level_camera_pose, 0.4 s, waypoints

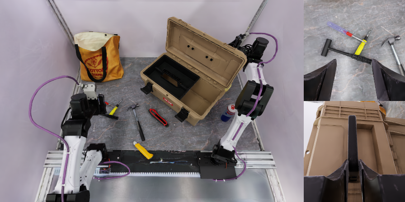R 333 657 673, -84 2 53, 7 99 8, 17. L -294 742 399, 0 55 84, 100 0 0, 61. Camera 954, -2 87 49, 100 3 0
R583664418416502553507599508017 L426686350500555584600500500061

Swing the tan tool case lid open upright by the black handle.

R585666419416502555506600507004 L426686350500555584600500500060
